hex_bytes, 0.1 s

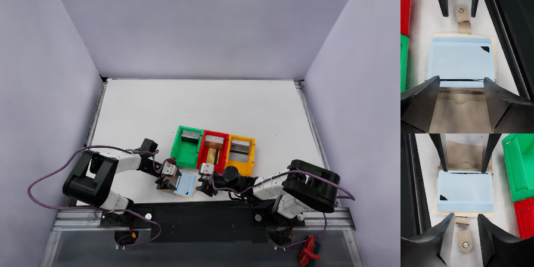R 0 903 296, -89 39 22, 24 0 97, 31. L -95 923 316, 86 45 -22, -24 -2 -97, 60. Camera 957, 0 86 52, 100 -1 0

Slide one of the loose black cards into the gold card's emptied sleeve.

800800800800800800A9F80080080080080080058A
